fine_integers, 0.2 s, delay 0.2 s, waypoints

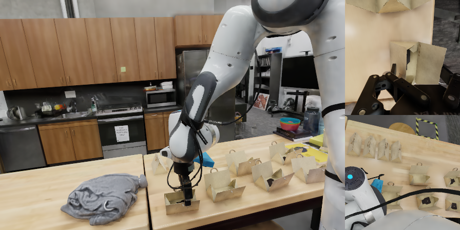R 355 266 55, -5 0 -100, -99 14 5, 89. Camera -216 438 539, 94 -24 -25, -26 -96 -7
35545,26570,5457,20361,-23445,-564,8860

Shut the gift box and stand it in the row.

39475,28815,6257,20477,-23793,-39,8858
